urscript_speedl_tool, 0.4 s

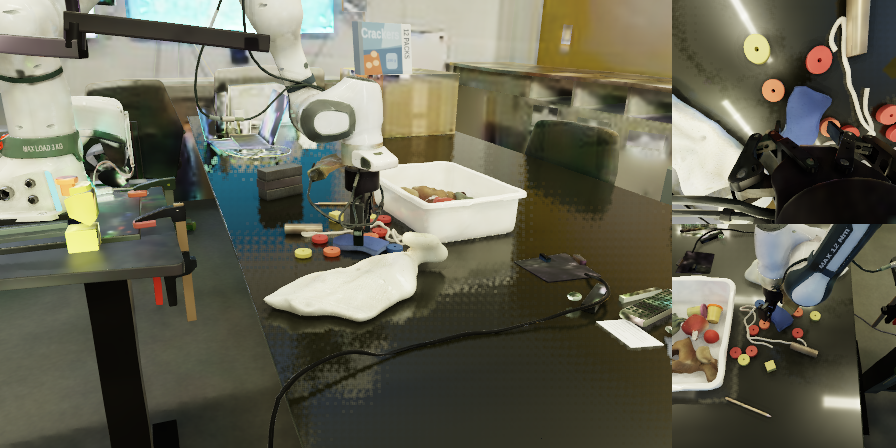R 59 439 1147, 1 100 1, 21 -1 98, 82. Camera 463, 0 33 94, 100 0 0

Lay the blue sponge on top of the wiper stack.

speedl(in_tool([0.009, -0.004, -0.005, 0.02, 0.03, 0.00]), a=5)
rq_move(14)
